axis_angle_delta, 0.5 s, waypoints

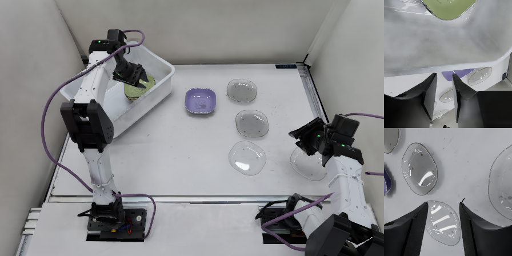R 260 -344 135, 71 -1 -70, -56 -61 -56, 39. L 488 231 186, 36 -12 -93, 86 -36 37, 23. Camera -124 22 856, 51 2 -86, 0 -100 -2

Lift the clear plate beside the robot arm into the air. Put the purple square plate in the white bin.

right position: -14.1 -8.7 -6.2; rotation: 0.73 0.26 -0.63 35.6; gripper: 3.8
left position: -5.3 -16.4 -6.8; rotation: 0.05 -0.10 0.99 9.9; gripper: 2.3
